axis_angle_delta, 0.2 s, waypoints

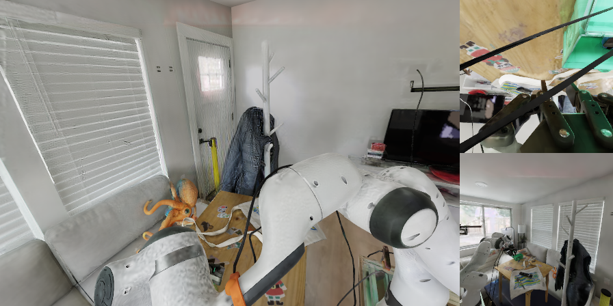R 526 273 98, -4 -75 -67, 100 -1 -4, 33. Camera 256 576 618, 50 -78 -36, -85 -52 -6

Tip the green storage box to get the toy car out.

position: 1.5 1.1 -1.6; rotation: -0.77 -0.54 -0.33 3.3; gripper: 3.3
